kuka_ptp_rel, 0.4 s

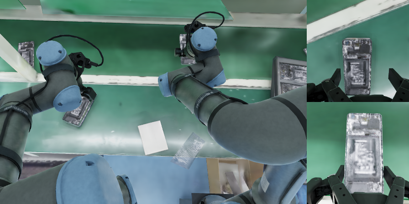R joints -68 -115 -112 -22 82 18, 654 -157 63, 39 1 -92, 3 -100 0, 75. L joints -66 -90 -127 -52 90 42, 431 286 93, 0 0 -100, -33 -94 0, 88. Camera 79 0 958, 36 0 -93, 3 -100 1

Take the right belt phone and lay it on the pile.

R: PTP_REL {A1 3.79, A2 -0.92, A3 2.45, A4 0.47, A5 8.63, A6 -19.78}
R: GRIP(34.1)
